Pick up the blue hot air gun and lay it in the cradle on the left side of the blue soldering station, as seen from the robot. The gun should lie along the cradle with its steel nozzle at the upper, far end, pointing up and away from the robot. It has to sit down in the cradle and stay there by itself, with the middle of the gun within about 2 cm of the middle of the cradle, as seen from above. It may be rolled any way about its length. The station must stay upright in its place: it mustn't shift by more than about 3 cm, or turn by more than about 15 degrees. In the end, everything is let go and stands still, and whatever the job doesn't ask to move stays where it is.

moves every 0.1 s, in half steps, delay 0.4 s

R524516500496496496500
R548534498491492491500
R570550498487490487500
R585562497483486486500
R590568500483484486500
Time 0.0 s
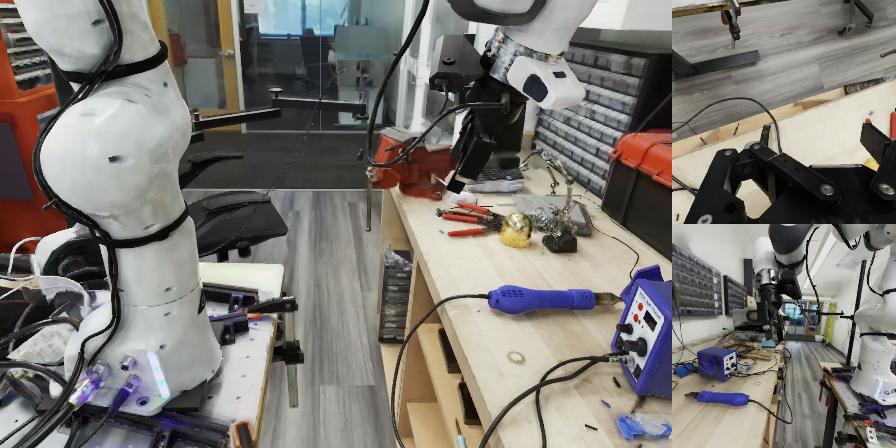C526 R542562410477592531524474593088e447455372

R574552501487486489500
R574554501487486489500
R574556499485486487500
R581562497483484484500
R566552500487488487500
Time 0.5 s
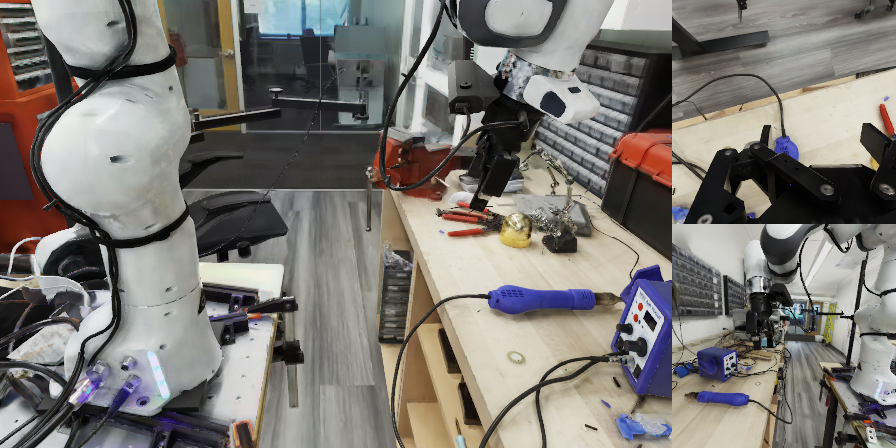C526 R550569409482595524519479596088e454456373

R566558502487488487500
R566562500485488487500
R568568500485488487500
R558558501487490489500
R552556503489492489500
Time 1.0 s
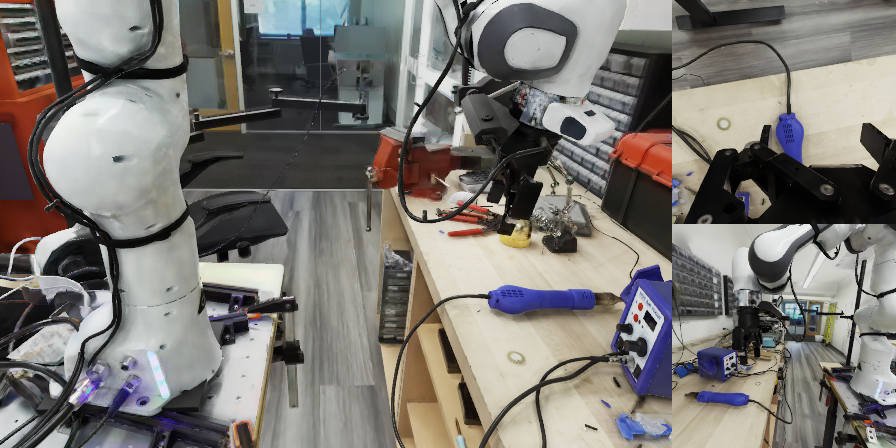C526 R563581409489598515510486599088e467460376

R546548500489494489500
R542542500489494489500
R536536499491496491500
R532530499493496493500
R528524498493498493500
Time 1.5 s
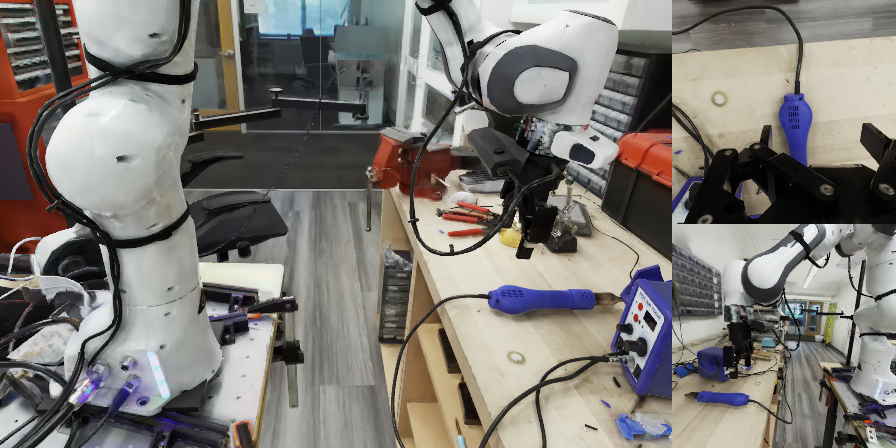C526 R571592409494600508502492600088e476464378

R526520496493498493500
R524518496493498493500
R524516498495498493500
R524516498495498493500
R520512498494500495500
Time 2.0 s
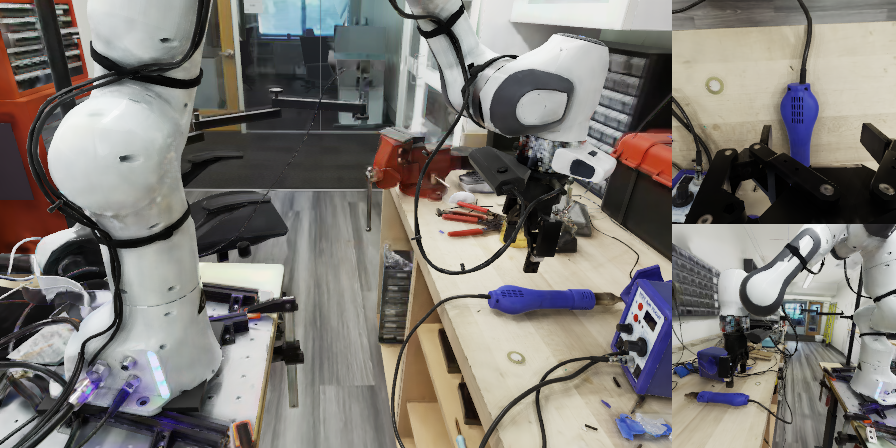C526 R575599409498600503498497600088e481467380

R518508498496500496500
R516504497
R514500497
R512500497
R512498497
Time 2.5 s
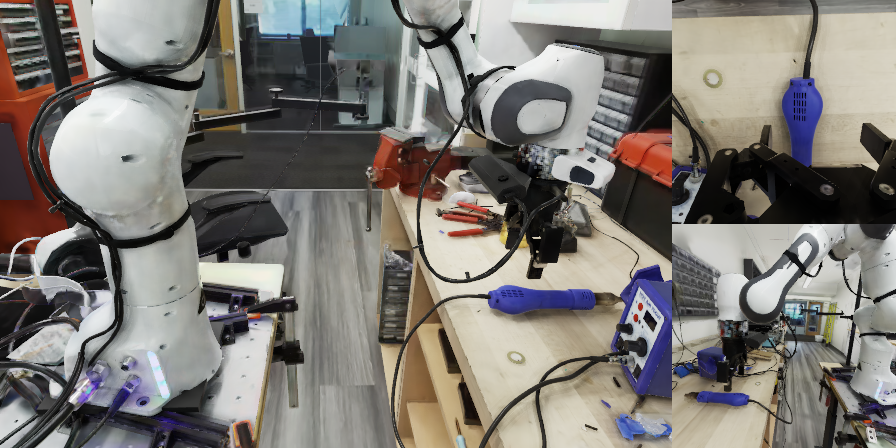C526 R577602409500600501497499600088e484469381

R510500497
R508500499
R504502500
hold
hold
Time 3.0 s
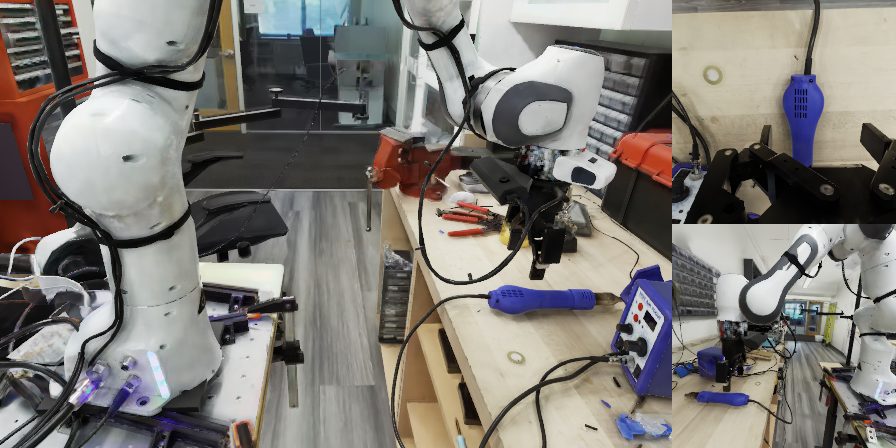C526 R578602408501600501497499600088e484469381

hold
hold
hold
R490522495
R481546490
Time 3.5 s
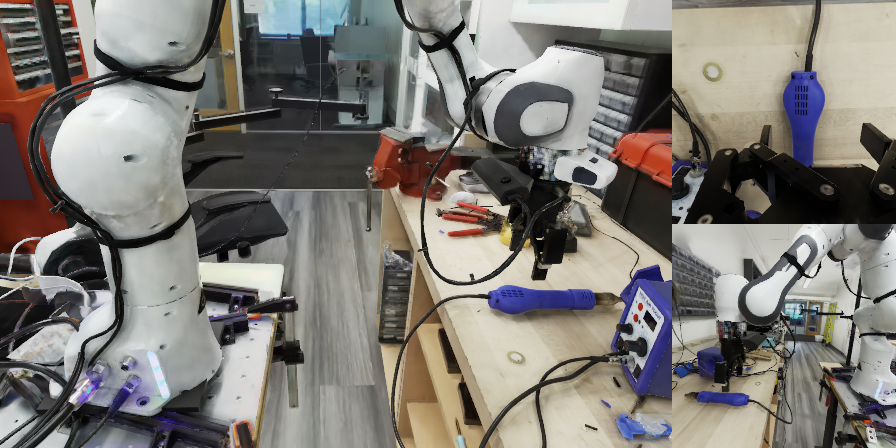C526 R579603408501600500497500600088e485470381

R481566490500498500500
R479574492
R482566494
R486554495
R490532497
R490524497
R492518497
R492518497
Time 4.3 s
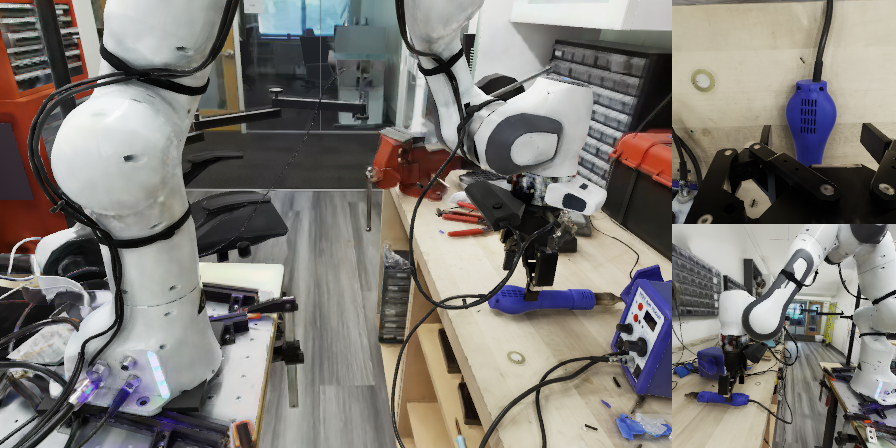C526 R577613408501600500497500600088e489473382

R492520497
R492520497
R494520497
R494518497
R494512497
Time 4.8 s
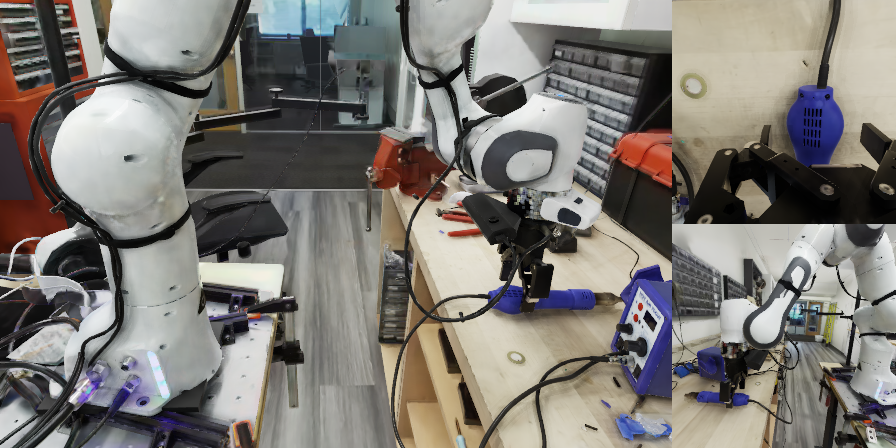C526 R577618407501600500497500600088e492475383

R496508498
R496502498
R496500498
R496500498500498500460
R496500498500498500460
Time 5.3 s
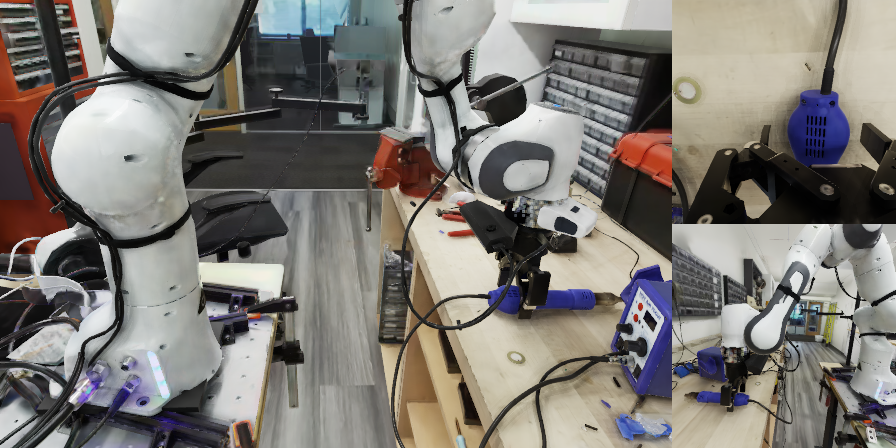C526 R577622407501600500496500600088e493477383

R496500498500498500460
R496500498500498500460
R496500498500498500460
R496500498500498500460
R496500498500498500460
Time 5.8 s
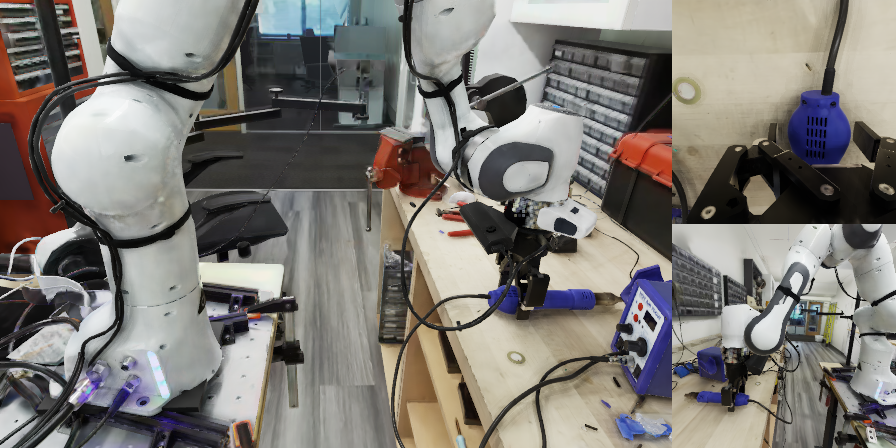C526 R577622407501600500496500600077e494477383

R496500498500498500460
R496500498500498500460
R496500498
R496500498
R496500498
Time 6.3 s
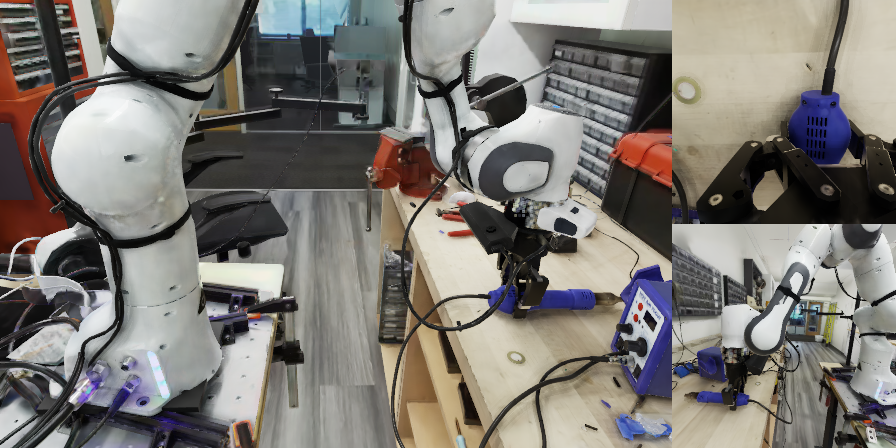C526 R577622407501600500496500600057e494477383

R496500500
R496500498
R496500498
R496500500
R496500500
R496500500
R496500500
R496500500
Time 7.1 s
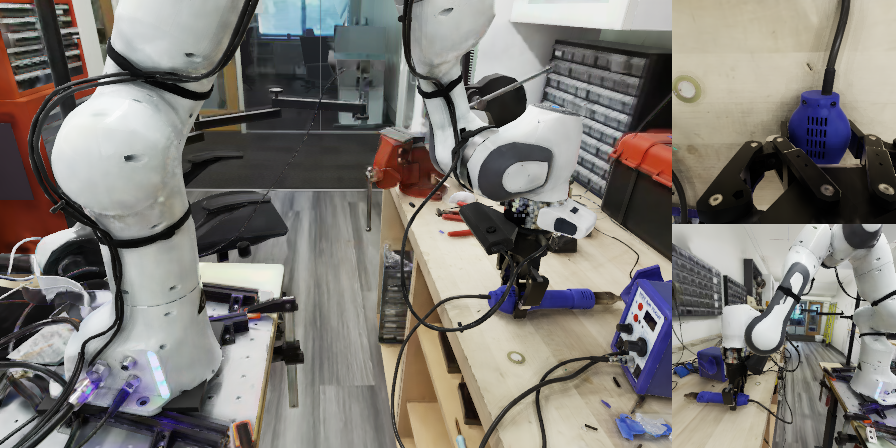C526 R576622407502600500495500600057e493477383

R496500500
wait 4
R502472504500504498490
R503444506498506496490
R520398506499514490490
R534356507498520482490
R555334493498524478490
R564328476498528476490
R568360460498526480490
R565398452497524484490
R558430455499520488490
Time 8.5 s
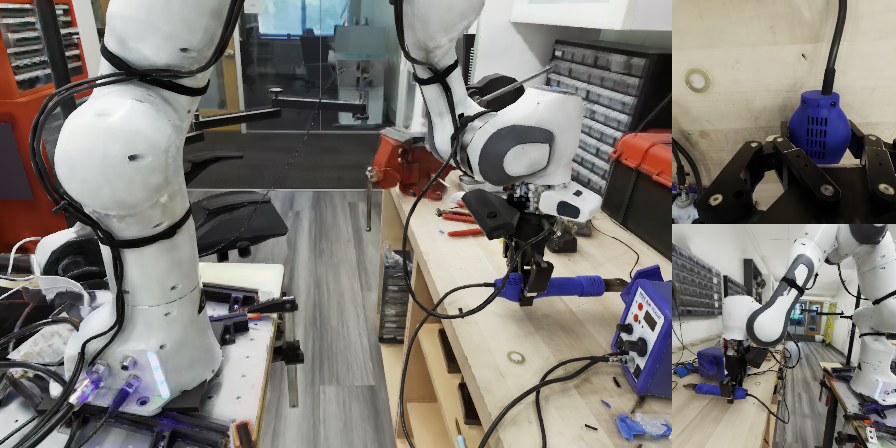C526 R578615407506600500499500600057e490474383

R555450467499516490490
R550460480499512492490
R549466486501508492490
R549470488501506494490
R547472488501506494490
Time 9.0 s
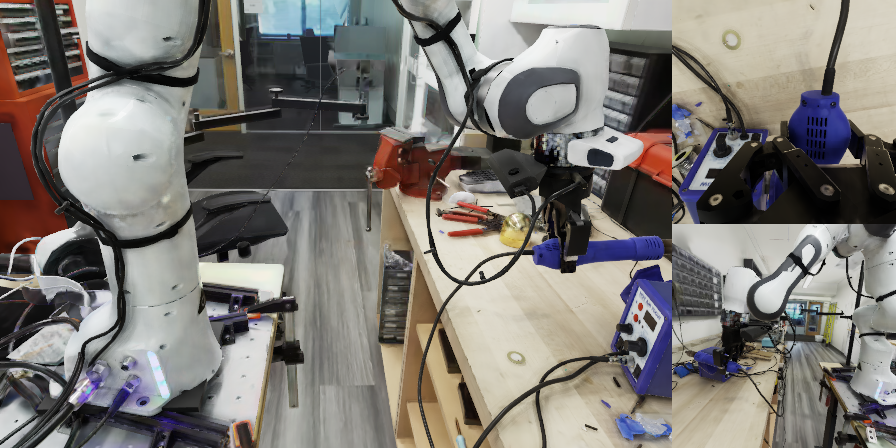C526 R589593399519598497512501599057e480466380

R547474488501506494490
R547478488500504496490
R547480490
R549480490
R549482492
